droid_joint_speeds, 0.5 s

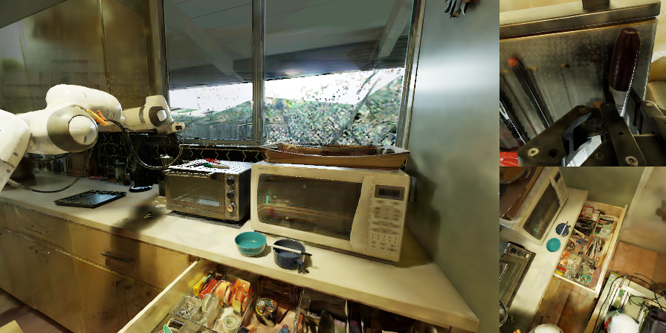R joints 24 35 -6 -57 -4 112 18, 775 252 270, 35 1 -94, -2 100 0, 18. Camera 33 -602 431, 86 49 -17, 49 -87 0

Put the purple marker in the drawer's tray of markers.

[-0.03, -0.37, 0.00, -0.35, 0.00, -0.02, -0.07, 1.00]
